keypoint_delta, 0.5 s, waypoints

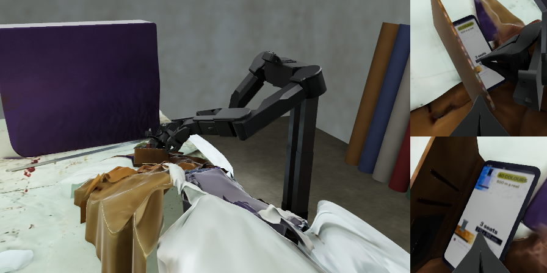R -249 784 1832, -36 70 -62, -69 25 68, 0. L -182 732 1799, -61 77 21, 21 -11 97, 0. Camera 831, 0 34 94, 100 0 0

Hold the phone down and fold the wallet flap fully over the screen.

R502488509503506504503506505 L496501507499500498500500498
